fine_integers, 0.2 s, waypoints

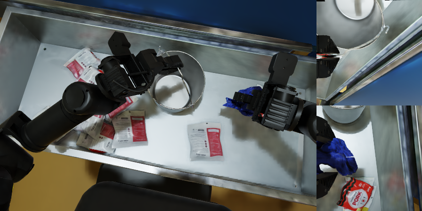R 409 -251 276, 34 -4 -94, -11 -99 0, 60. L 461 0 332, 46 -56 -69, 43 -54 73, 8. Camera 159 3 991, 24 5 -97, 19 -98 0
40867,-25096,27609,30717,-1775,5354,5953,46116,29,33160,22234,7803,3478,797

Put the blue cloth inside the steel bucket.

40883,-25084,27578,30665,-1729,5387,5740,47356,-1892,32650,22301,7979,3333,482
